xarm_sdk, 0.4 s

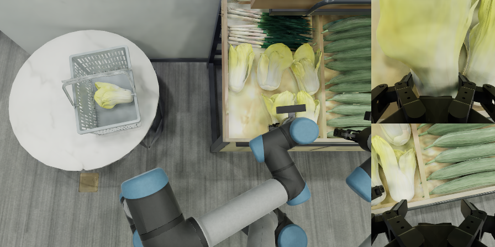R 379 -426 401, 33 -13 -94, -18 -98 7, 85. L 437 -256 267, 27 -19 -94, 4 -98 21, 65. Camera 220 139 1197, 23 0 -97, 1 -100 0
right.set_servo_cartesian([378.8, -426.5, 400.7, 175.8, -20.1, -9.0])
right.set_gripper_position(850)
left.set_servo_cartesian([436.9, -256.1, 267.5, 167.3, -14.8, 5.7])
left.set_gripper_position(652)

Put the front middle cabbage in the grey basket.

right.set_servo_cartesian([378.9, -426.5, 400.9, 175.7, -20.1, -8.9])
left.set_servo_cartesian([436.4, -255.0, 268.7, 167.5, -14.8, 5.6])
left.set_gripper_position(255)
